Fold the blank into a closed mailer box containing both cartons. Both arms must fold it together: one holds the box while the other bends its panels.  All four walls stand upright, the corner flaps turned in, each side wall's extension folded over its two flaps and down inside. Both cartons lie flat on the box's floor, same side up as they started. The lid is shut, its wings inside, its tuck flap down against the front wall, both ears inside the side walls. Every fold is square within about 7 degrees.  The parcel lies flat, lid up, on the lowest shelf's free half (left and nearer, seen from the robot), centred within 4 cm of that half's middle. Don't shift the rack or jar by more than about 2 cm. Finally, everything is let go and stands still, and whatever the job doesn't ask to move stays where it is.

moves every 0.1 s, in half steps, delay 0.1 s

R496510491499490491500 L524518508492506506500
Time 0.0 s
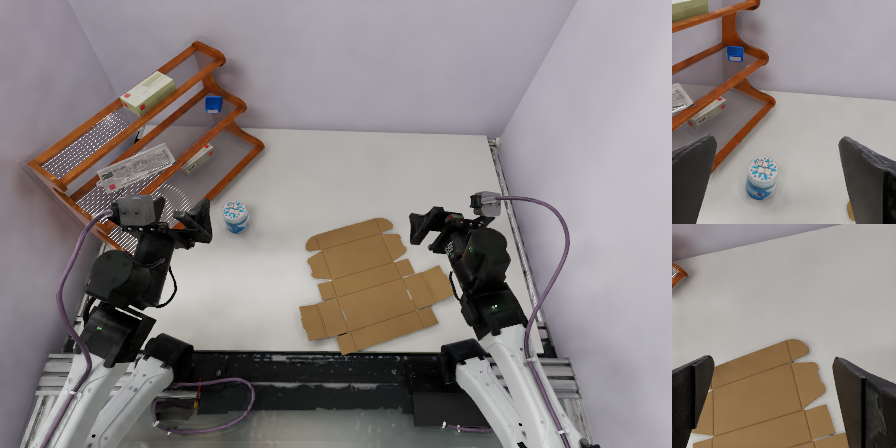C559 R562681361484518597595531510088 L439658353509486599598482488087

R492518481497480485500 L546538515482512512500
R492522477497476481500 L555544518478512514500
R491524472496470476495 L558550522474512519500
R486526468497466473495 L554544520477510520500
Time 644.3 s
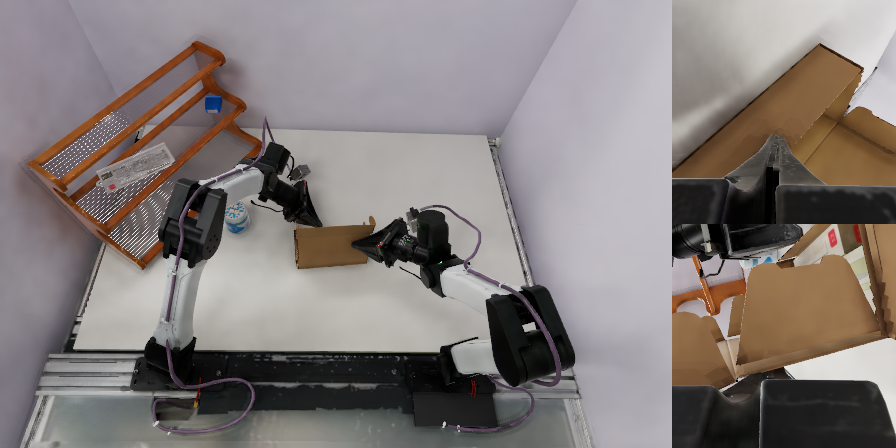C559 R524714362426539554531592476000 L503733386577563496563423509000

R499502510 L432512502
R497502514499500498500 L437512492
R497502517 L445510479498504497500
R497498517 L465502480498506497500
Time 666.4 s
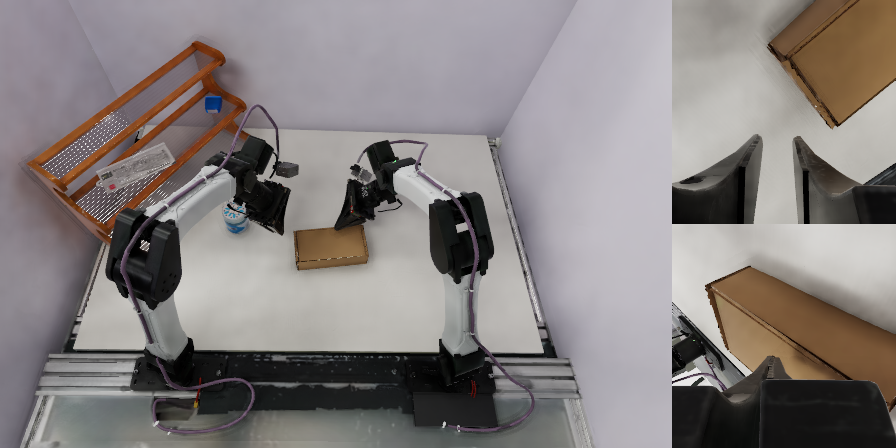C559 R513726381430571499571570505000 L477719372542589517583471452024

L494472484557524532511
L496472486559522531507
L499474488559522531511
L503474486559522531507
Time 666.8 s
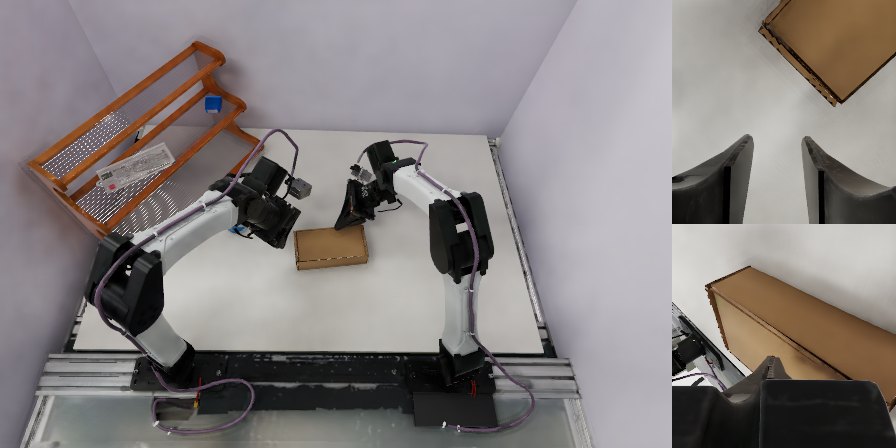C559 R513726381430571499571570505000 L478718364532590531577495436036

R497508507 L508474490559520531511
R496516512 L512474492559520531507
R496524512 L516476494559518531511
R496530512 L518476495560518530507
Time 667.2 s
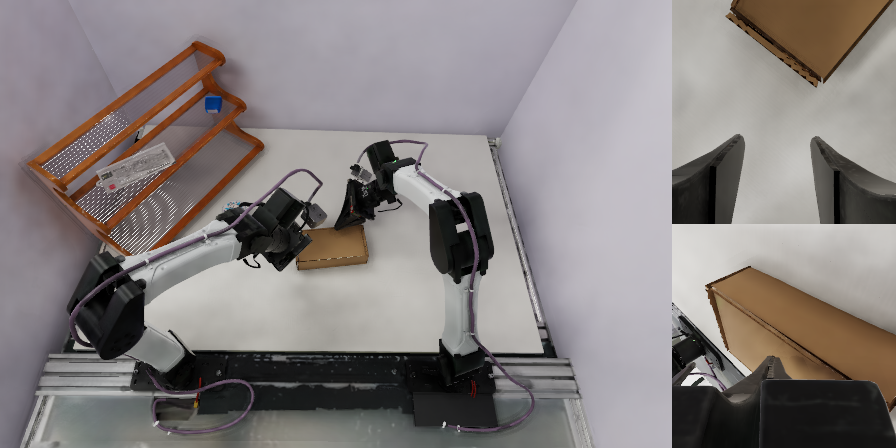C559 R512726381430571499571570506000 L481718356524586545566519427049

R497536509 L524478496559516528511
R497544507 L526478495561516527507
R498540504 L529476497562516524510
R499536503493500497500 L531476496562516524506
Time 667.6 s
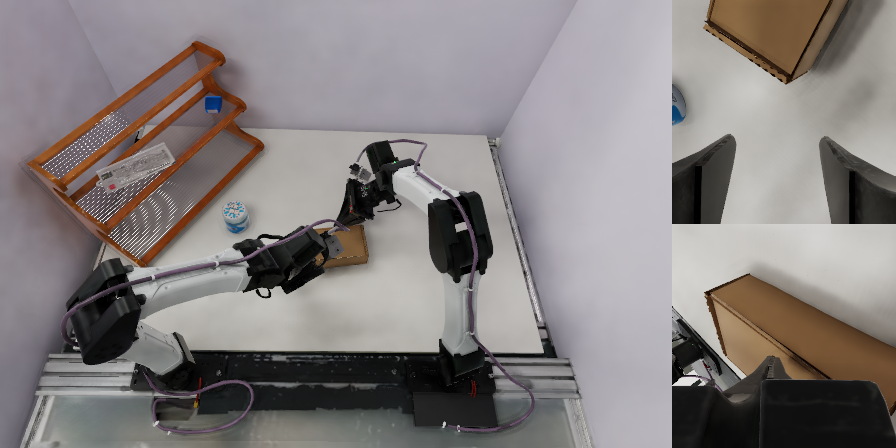C559 R512728383429570500570571507000 L485721350520578559550544425061

R500528507 L532476501562514524510
R499526510 L534478504560514525507
R498522516 L532484512557512525509
R497520521 L531486518554512524505
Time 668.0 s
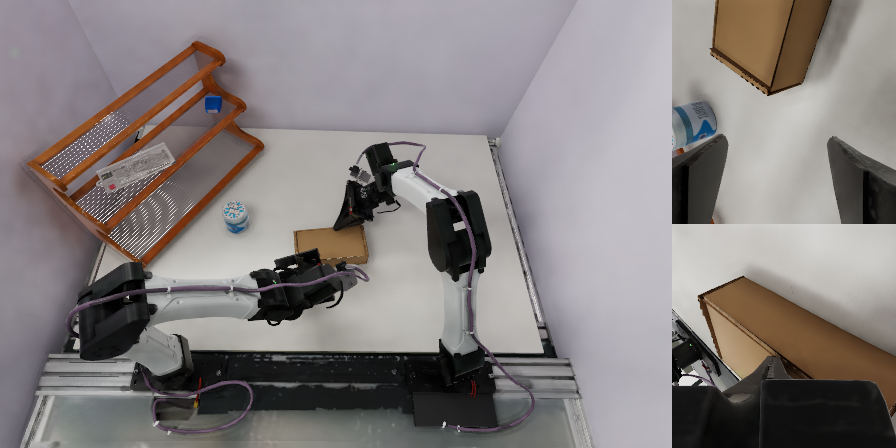C559 R512729383429570499570571506000 L491722345520566573533566432072

R498520523 L532484527552510521505
R500522522 L535482532551510519500
R502522518 L536482536547508517500
R504524517 L532480537542508513500
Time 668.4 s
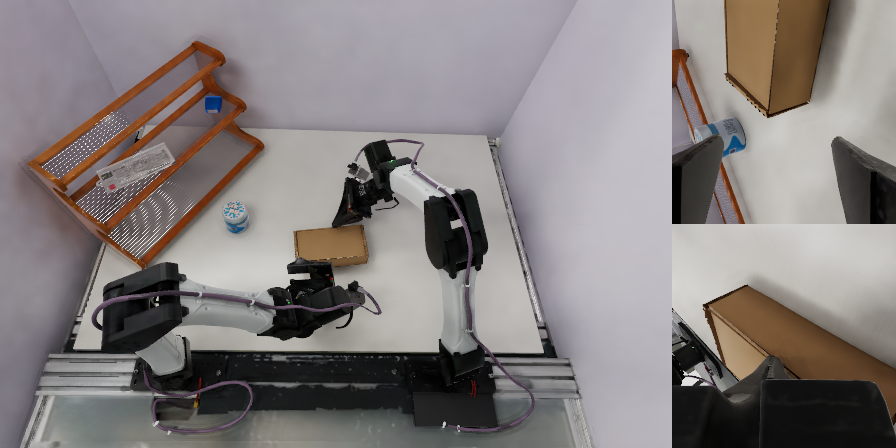C559 R511729385429570499570571506000 L495725346519554582517581443077

R506524516 L528476534537506509500
R506524513 L520470527529502505500
R507520510 L518470524526502502505
R507516510 L515474523524500503505
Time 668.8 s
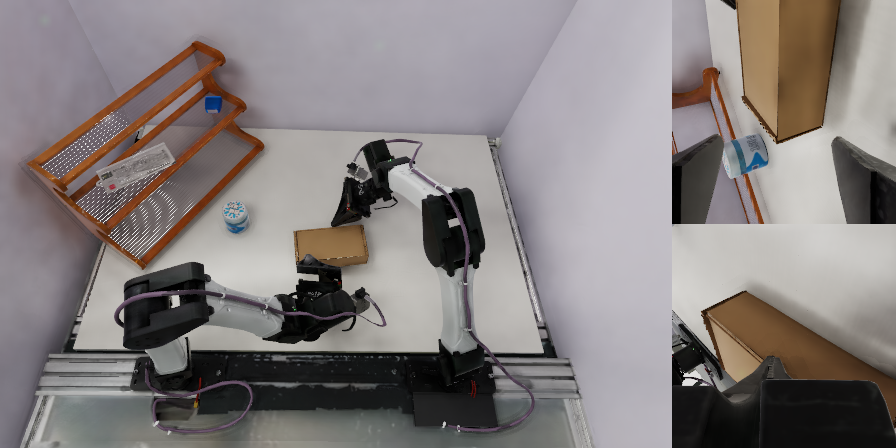C559 R510731386429570499570571506000 L499726350521545587508588452078

R507514510 L513482523524500503500
R507514507 L512486521523500506500
R507512503 L510488519523500506500
R506506501 L509482518521500503500
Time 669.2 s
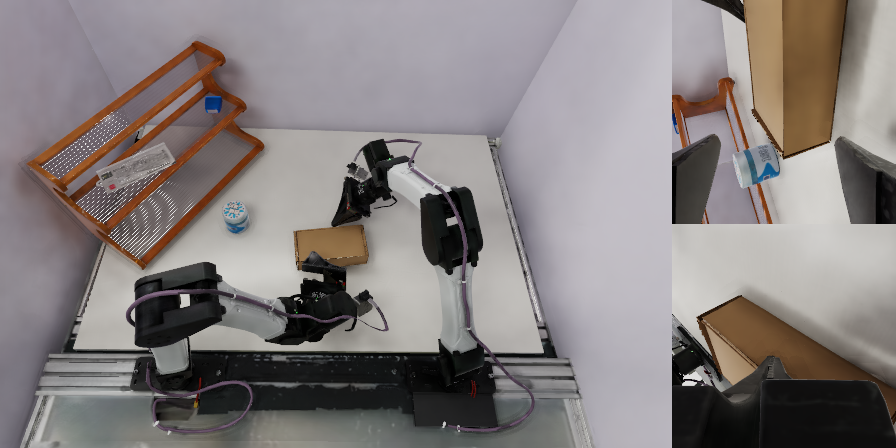C559 R511732387430571498571570504000 L502726351523540589504591458081

L504478514517496501500
L501476512513496498500
L499476510511494498500
L498480508509494496500
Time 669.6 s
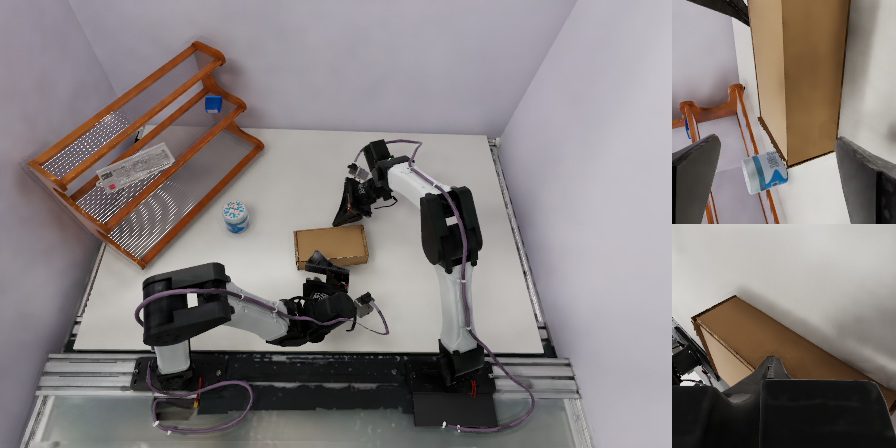C559 R511733387430571498571570504000 L503726352525537589501592462081

L496482508508492497500
L497484507508494497500
L496488505506494498500
L499492503
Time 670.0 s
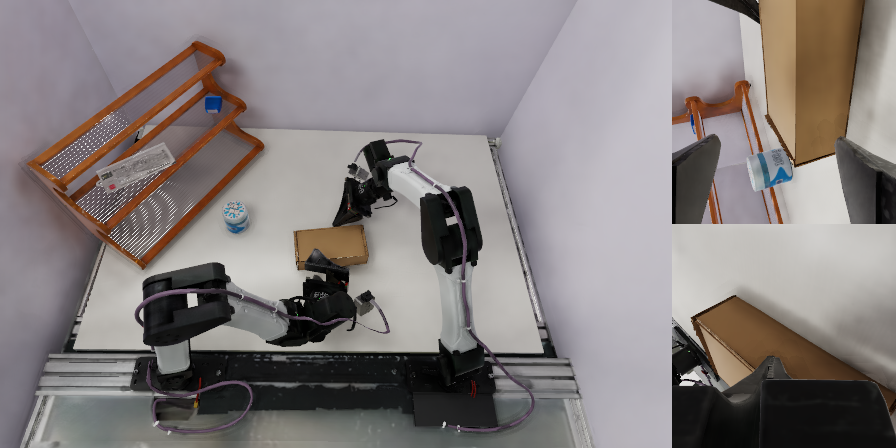C559 R512733387430571498571570505000 L503724353523534591502593464081

hold
hold
L504500499
L504500499
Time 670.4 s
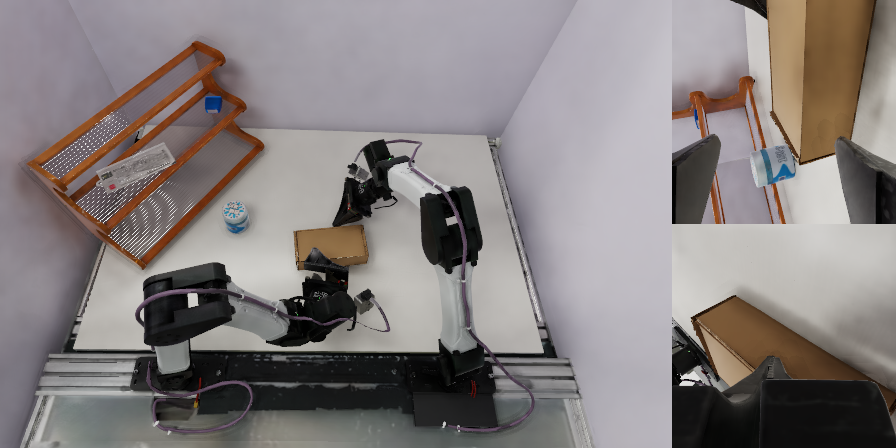C559 R512733387430571498571570505000 L502724353522533592503594466081

L504500499
L504498499
L504498499
L504498499
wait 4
R500480500
R499462503
R499442503
